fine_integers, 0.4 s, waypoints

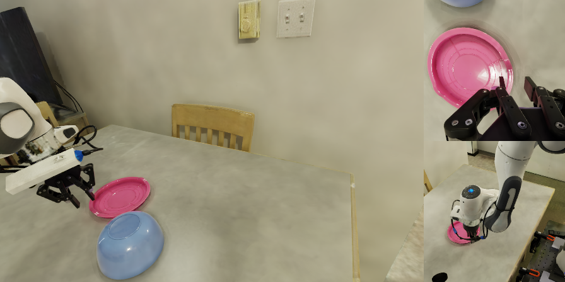R 481 90 45, 16 -10 -98, -82 54 -19, 36. Camera 280 -467 435, 76 46 -46, 49 -87 -7
48081,8990,4488,-14411,26760,-2468,3597

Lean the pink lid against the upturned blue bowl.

48985,8740,1734,-14522,26726,-2604,3559
